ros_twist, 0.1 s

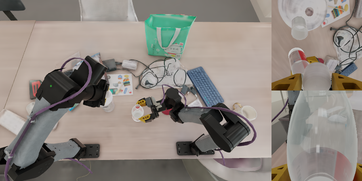R 174 -5 138, -24 97 -7, 97 24 -5, 58. L 213 136 303, 29 -22 -93, 90 -26 34, 27. Camera 4 21 850, 37 -2 -93, -3 -100 1

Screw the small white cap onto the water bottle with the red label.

right_twist: {linear: {x: -0.123, y: 0.078, z: -0.110}, angular: {x: -0.02, y: 0.03, z: 0.57}}
right_gripper: {position: 0.048}
left_twist: {linear: {x: -0.077, y: -0.060, z: -0.044}, angular: {x: 0.19, y: 0.08, z: -0.38}}
left_gripper: {position: 0.017}
